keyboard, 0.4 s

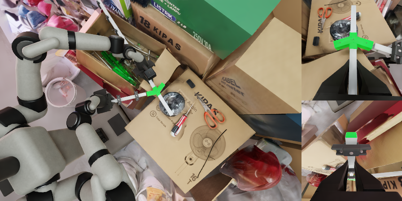R -188 736 70, 34 94 9, -22 -1 97, 15. L 0 746 176, 37 70 -60, -85 -1 -53, 17. Camera 904, 0 99 10, 100 0 0

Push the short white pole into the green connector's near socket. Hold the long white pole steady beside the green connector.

R> d6 w2 x15 L> x17
